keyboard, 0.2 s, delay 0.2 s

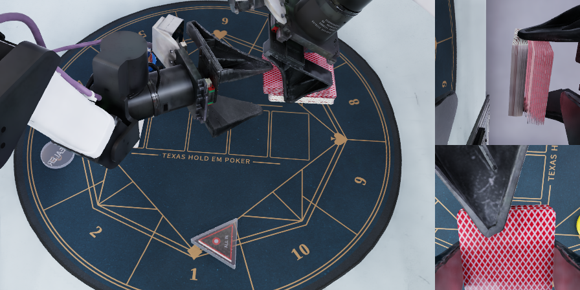R 93 589 513, -56 83 0, 2 2 100, 63. L 50 609 508, 90 10 42, 9 -99 5, 80. Camera 731, 0 83 56, 100 0 0

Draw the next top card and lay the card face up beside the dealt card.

R> x40 L> d6 f2
